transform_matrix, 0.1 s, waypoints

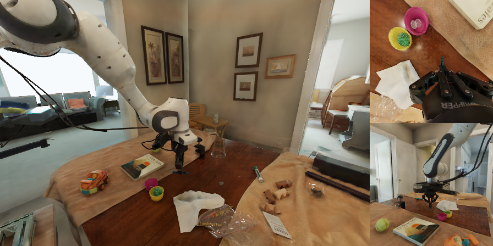R 606 11 55, 0 0 -100, 75 66 0, 7. Camera 232 -455 476, 63 72 -29, 75 -66 -1
matrix: -0.664 0.747 0.000 0.606 0.747 0.664 0.001 0.011 0.001 0.001 -1.000 0.055; gripper: 0.007

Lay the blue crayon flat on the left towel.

matrix: -0.664 0.748 0.003 0.652 0.748 0.664 -0.001 0.077 -0.003 0.001 -1.000 0.056; gripper: 0.000
